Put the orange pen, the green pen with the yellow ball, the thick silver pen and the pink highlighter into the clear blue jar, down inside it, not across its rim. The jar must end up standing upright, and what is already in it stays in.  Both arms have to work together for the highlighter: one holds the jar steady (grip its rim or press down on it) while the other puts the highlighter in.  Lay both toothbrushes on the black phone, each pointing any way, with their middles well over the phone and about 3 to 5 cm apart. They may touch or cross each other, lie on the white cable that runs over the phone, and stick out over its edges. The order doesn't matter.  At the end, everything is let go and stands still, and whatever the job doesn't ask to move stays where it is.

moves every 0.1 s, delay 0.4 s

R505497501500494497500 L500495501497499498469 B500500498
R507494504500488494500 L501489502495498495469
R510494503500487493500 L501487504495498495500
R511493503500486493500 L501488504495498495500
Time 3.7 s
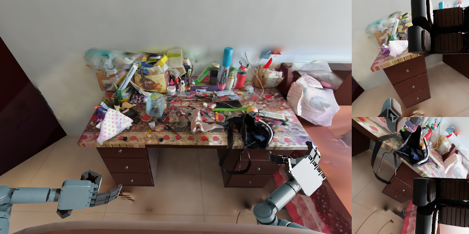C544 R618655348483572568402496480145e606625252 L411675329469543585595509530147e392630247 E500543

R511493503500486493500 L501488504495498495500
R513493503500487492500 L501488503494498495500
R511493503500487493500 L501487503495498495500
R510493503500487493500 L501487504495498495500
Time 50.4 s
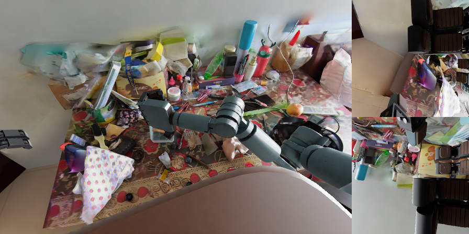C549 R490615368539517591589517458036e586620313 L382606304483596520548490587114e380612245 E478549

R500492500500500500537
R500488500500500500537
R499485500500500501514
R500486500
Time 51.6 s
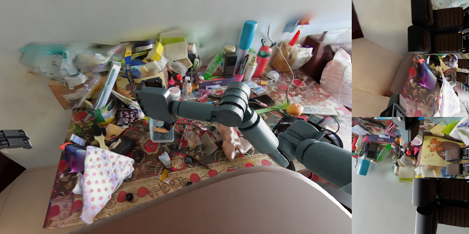C549 R490604368539517590589517458071e581616317 L382606304483596520548490587114e380612245 E478549

R495505493498498504500e504506493
R493508490497498506500e506509490
R491510487497497508500e507511487
R491511484496497510500e509513483
R492512481494498512500e510514480
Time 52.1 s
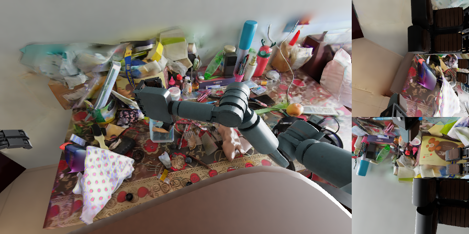C549 R489604367538519590589519459071e582617316 L382606304483596520548490587114e380612245 E478549

R493512480493498513500e511514477
R496512480492499514500e512514475
R499511479491500515500e514513473
R502511479491501516500e515513471
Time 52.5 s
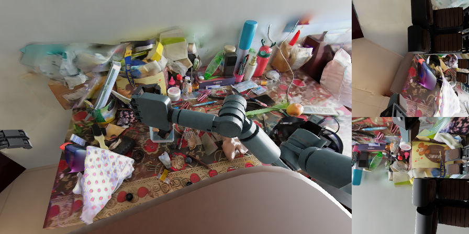C549 R485607361531528591587530461071e585621310 L382606304483596520548490587114e380612245 E478549

R505511481490503516500e515511470
R510511482489504517500e516510467
R514510484490505517500e517508467
R518512486488507516500e516506467
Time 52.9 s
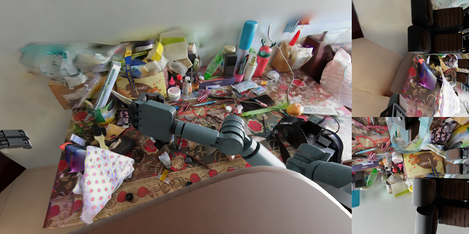C549 R483610352521545587579545458071e590627299 L382606304483596520548490587114e380612245 E478549

R522513488488509515500e516504466
R526515489488510515500e516502466
R531513492490511513500e516500467
R532515493489512512500e515498469
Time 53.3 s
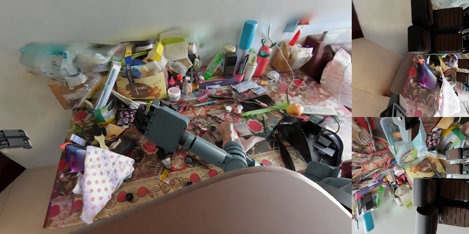C549 R488613345512561578561557445071e596631285 L382606304483596520548490587114e380612245 E478549

R532516493490512510500e513497471
R532515493491512509500e512496474
R532516493491512508500e512495476
R529515493492510506500e510495480
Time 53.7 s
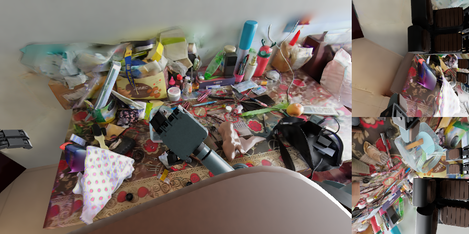C549 R500619341508576565538558428071e603631271 L382606304483596520548490587114e380612245 E478549

R526513493494509505500e509495483
R521510495496508503500e507496486
R515508496496505502500e505497490
R509505497498503501500e503498494
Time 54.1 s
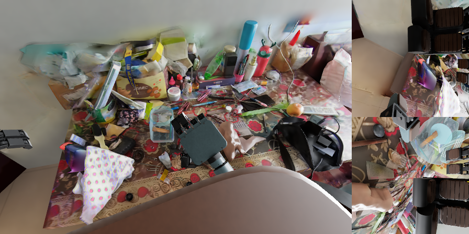C549 R514625338508585552516551415071e607629260 L382606304483596520548490587114e380612245 E478549

R503502499e501500498
hold
hold
hold
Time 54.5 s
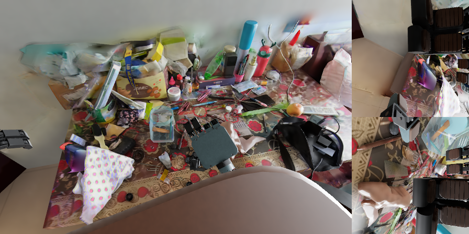C549 R522628336509588546505546411071e610628255 L382606304483596520548490587114e380612245 E478549

hold
R502504500498502501500e498500498
R506513498495508503500e490500491
R511523495492515505500e480499483
R513530488490518505500e474497477
R513531482489518503500e473495477
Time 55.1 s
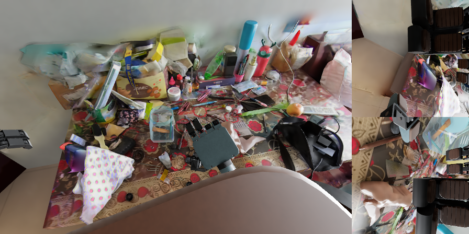C549 R522629336509588546504546411071e609628254 L382606304483596520548490587114e380612245 E478549

R512527480491516502500e476495480
R506516486494510501500e485496488
R501506494497503500500e494499495
hold
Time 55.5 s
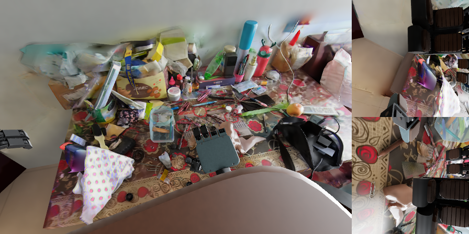C549 R528639333512594533481535408071e602627248 L382606304483596520548490587114e380612245 E478549

hold
hold
hold
R500506501500501500460
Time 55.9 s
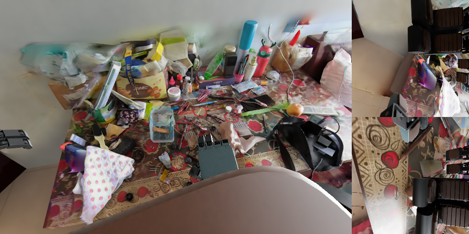C549 R530645328514596524469527409071e596625243 L382606304483596520548490587114e380612244 E478549

R500512502500501500460
R501515502
R500514502
R500514502500501500500
R500511501
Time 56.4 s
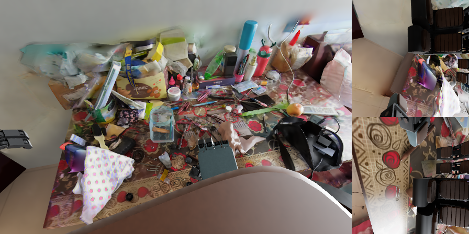C549 R530647328515596523468527409031e595626243 L382606304483596520548490587114e380612245 E478549

R500511501
R500513500
R500510500
R500506500
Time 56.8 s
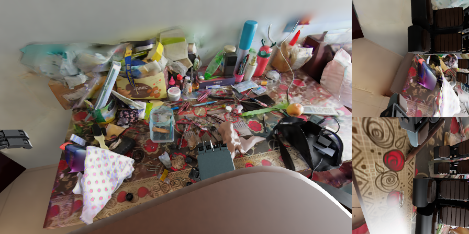C549 R531653329515596523467527409029e595626245 L382606304483596520548490587114e380612245 E478549

R500505500
R500504501500500499494
R500504502500500499494
R499504502500500500490
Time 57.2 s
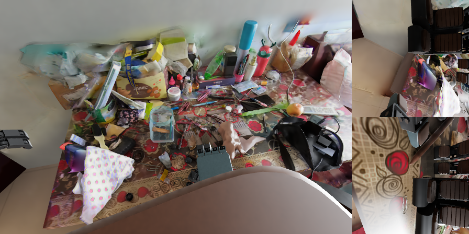C549 R530656329514596523467527409028e594627246 L382606304483596520548490587114e380612245 E478549

R499504502500500500493
R500503504500500500493
R501502505
R501502503
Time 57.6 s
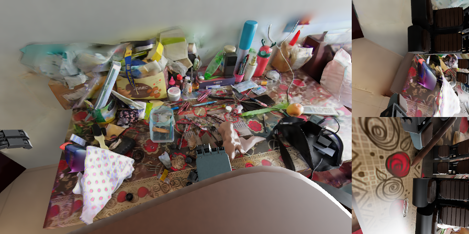C549 R530658329514596524467527410019e593627247 L382606304483596520548490587114e380612245 E478549

R501502501
R500495500
R500489500
R500487500
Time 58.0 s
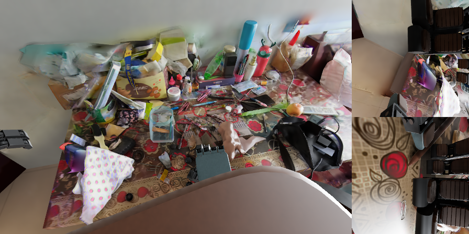C549 R530658331514596524467528410008e593628248 L382606304483596520548490587114e380612245 E478549

R500486500
R500486500
R500486500
R500492500
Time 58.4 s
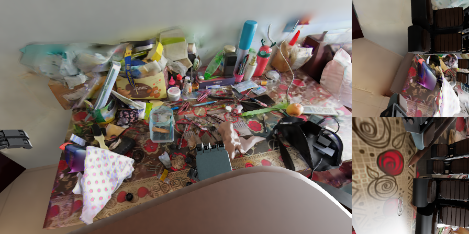C549 R530655331515596524467528410008e593627247 L382606304483596520548490587114e380612245 E478549

R500492500
R500488500
R500486500
R500487500
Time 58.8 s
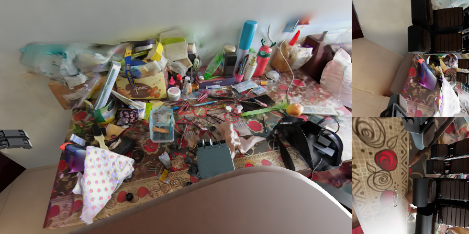C549 R530650331515596524467528410008e594627246 L382606304483596520548490587114e380612244 E478549

R500487500
R500486500
R500491499
R500492499
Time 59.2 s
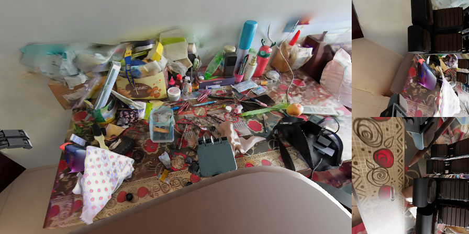C549 R530645331515596524467528410008e594626245 L382606304483596520548490587114e380612245 E478549

R500488500
R500486500
R500487500
R499487500
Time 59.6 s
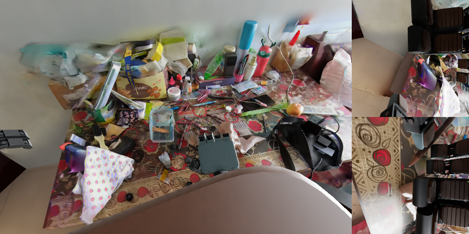C549 R530640331515596524467528410008e594626243 L382606304483596520548490587114e380612245 E478549

R499486500
R500492500
R500498500
hold
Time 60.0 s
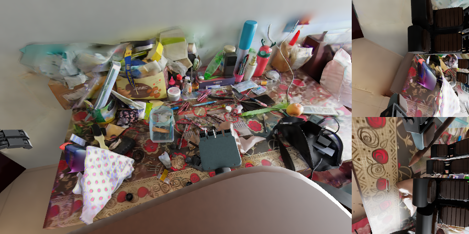C549 R530634331515596524467528410008e593625241 L382606304483596520548490587114e380612244 E478549

hold
hold
R499500501e500501501
R496498503501498499500e499501502
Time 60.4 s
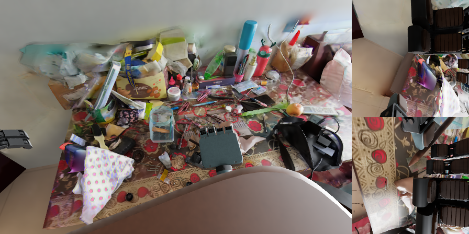C549 R530631331515596524467528410008e592624241 L382606304483596520548490587114e380612244 E478549

R492496506502496498500e499502504
R488495510503495498500e497504507
R484492513504493497500e496505510
R482490515505492496500e496505512
R479489517505491495500e495506514
R477487518506489494500e494506516
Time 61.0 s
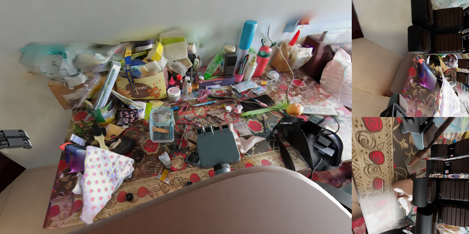C549 R527630332515595526471529409008e591625242 L382606304483596520548490587114e380612244 E478549

R475485518507488494500e495506518
R474485518508488492500e493506520
R473484518508488491500e492506522
R474484518508487490500e492505523
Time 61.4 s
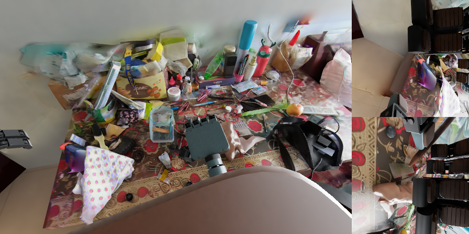C549 R519626339518592535487537408008e590627247 L382606304483596520548490587114e380612244 E478549

R474483517509487490500e493504524
R476484516509487489500e492504524
R478485516509487488500e492503525
R480486515510488487500e492502526
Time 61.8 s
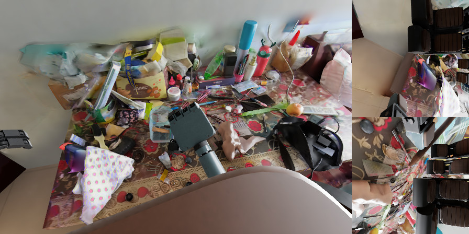C549 R507620347522585548510547412008e587629256 L382606304483596520548490587114e380612244 E478549

R482487514509488486500e491500526
R483488513508488486500e490499526
R489487514510489486500e491498527
R491489511509489486500e492497525
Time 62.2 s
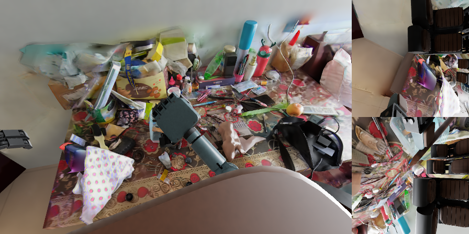C549 R497614353525573564536554424008e584630266 L382606304483596520548490587114e380612244 E478549

R492491511507490486500e492496526
R496491512507491486500e492495526
R499492511507491486500e493495524
R501493510507492487500e494494522
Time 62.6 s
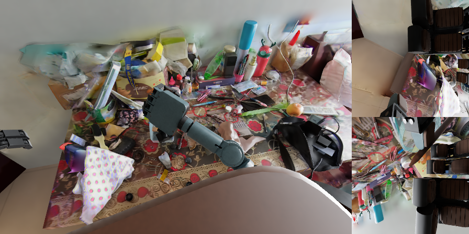C549 R490609359527558577561552440008e581630277 L382606304483596520548490587114e380612244 E478549

R503494509506493488500e495494521
R505494508505494489500e495493520
R506494508505494489500e495493519
R506495507505495490500e495493517
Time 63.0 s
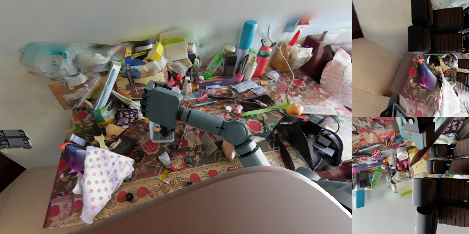C549 R489607363526544586579541455008e578628288 L382606304483596520548490587114e380612244 E478549

R507496506504496491500e496494515
R507497505503496492500e496494513
R506496504502497494500e497495511
R505497503501497495500e498496509
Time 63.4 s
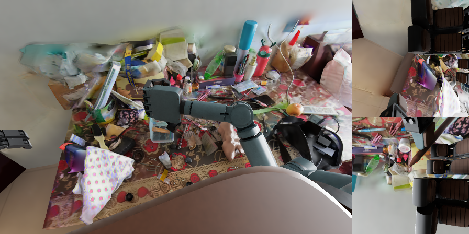C549 R491605366524533591589529466008e576625296 L382606304483596520548490587114e380612244 E478549

R503498502502498497500e498497506
R502498501e499499503
Re499499502
hold
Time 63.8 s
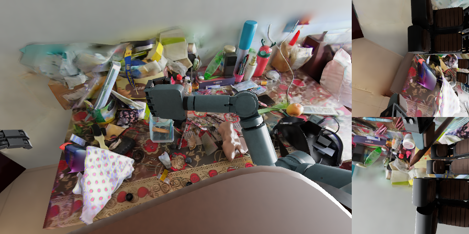C549 R494604368522527594594518472008e575622301 L382606304483596520548490587114e380612245 E478549

hold
hold
hold
R497505500
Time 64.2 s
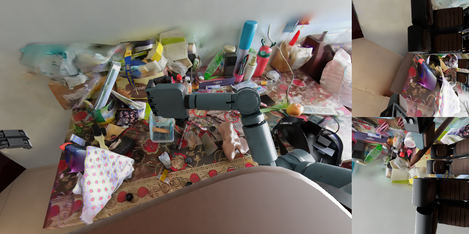C549 R495603368522526594595518473008e575622302 L382606304483596520548490587114e380612244 E478549

R494511499
R493514497
R494513497
R494513498
R494513498
R493513498
R493513498
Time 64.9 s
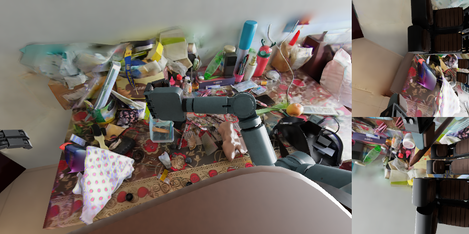C549 R493607368522525594595518473008e575623300 L382606304483596520548490587114e380612244 E478549

R494514497
R494513498
R496507499
R499503499499500499524
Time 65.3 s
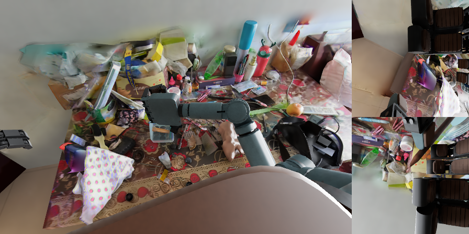C549 R490612367523525594594518473008e575624297 L382606304483596520548490587114e380612244 E478549

R500501500500500499524
R500500500500500500511
hold
hold
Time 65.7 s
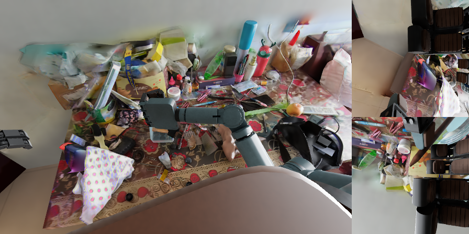C549 R488616367523525594595518473013e575625295 L382606304483596520548490587114e380612244 E478549

hold
hold
hold
R500494500
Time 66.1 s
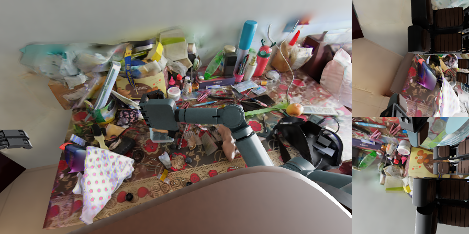C549 R488617366523526594595517473028e575625295 L382606304483596520548490587114e380612244 E478549

R500488500
R500485501
R500486501
R500486500
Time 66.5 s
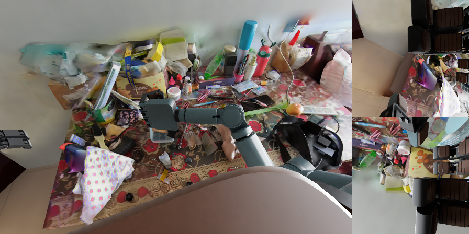C549 R488616366523526594595517473028e574625295 L382606304483596520548490587114e380612244 E478549

R500486500
R499485500
R499485500
R500489500
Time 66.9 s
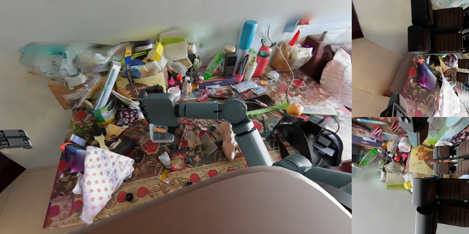C549 R488611367523526594595517472029e572623298 L382606304483596520548490587114e380612244 E478549

R500496501
hold
hold
hold
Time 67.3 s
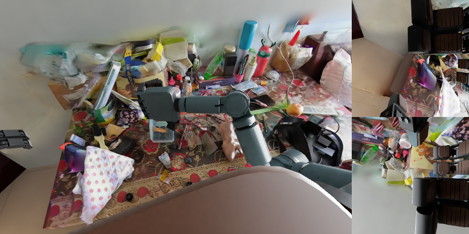C549 R488605366523526594595517473029e570621301 L382606304483596520548490587114e380612244 E478549

R500499500e499499502
R500496502497502497500e493493508
R501492505494504494500e485485517
R502485507493507494500e480479521
R506480507492510493500e477474523
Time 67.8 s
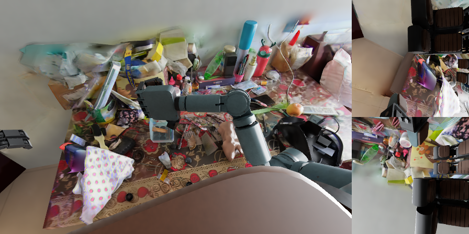C549 R488604367523526594595517473029e569620302 L382606304483596520548490587114e380612245 E478549

R510477505491512493500e476469523
R512475503491514495500e477468521
R513476501492514497500e481470517
R511481500494511498500e485476512
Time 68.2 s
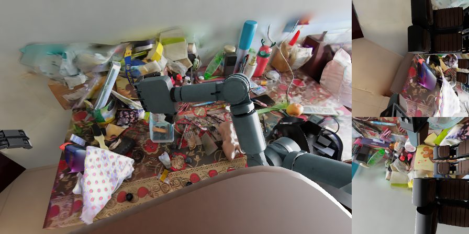C549 R490601369533534588593506463029e563614308 L382606304483596520548490587114e380612244 E478549

R507487499496507499500e490484507
R502494499498503499500e496493503
hold
hold
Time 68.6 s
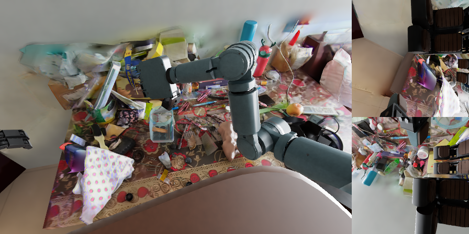C549 R496591369554543572582492443029e555602317 L382606304483596520548490587114e380612244 E478549

hold
hold
R501502500e501502500
R503506501499503500500e502503499
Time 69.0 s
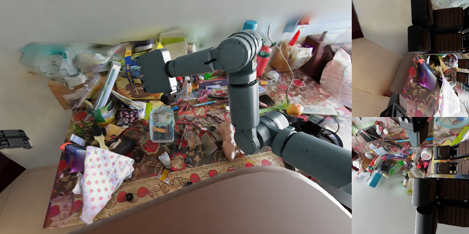C549 R496589369556544570580491441029e553598318 L382606304483596520548490587114e380612244 E478549

R506511502497506500500e502504499
R509516502496509499500e502505498
R511520503495512499500e502506497
R513523503494515500500e503507497
R515525503494517500500e504508497
R517527502494519500500e505509496
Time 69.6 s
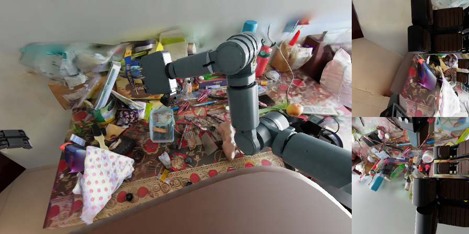C549 R498592369561546565577489437029e554599318 L382606304483596520548490587114e380612244 E478549

R519529501494521501500e505510495
R519529502496522502500e506512494
R519529502497523502500e507512494
R520528502499524503500e507512493
